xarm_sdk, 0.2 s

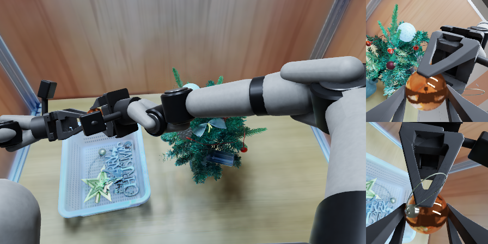R 424 176 362, 30 80 -52, 64 24 73, 45. L 422 190 357, 12 -99 10, -72 -2 70, 45. Camera -17 -12 882, 63 -3 -78, -3 -100 1
right.set_servo_cartesian([423.9, 175.8, 361.6, 125.8, -26.2, 141.9])
right.set_gripper_position(423)
left.set_servo_cartesian([421.6, 190.4, 356.8, 82.2, -45.2, 12.3])
left.set_gripper_position(421)

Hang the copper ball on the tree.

right.set_servo_cartesian([425.0, 178.0, 362.7, 125.0, -26.1, 142.2])
right.set_gripper_position(345)
left.set_servo_cartesian([422.3, 191.2, 357.3, 82.3, -45.5, 12.4])
left.set_gripper_position(318)
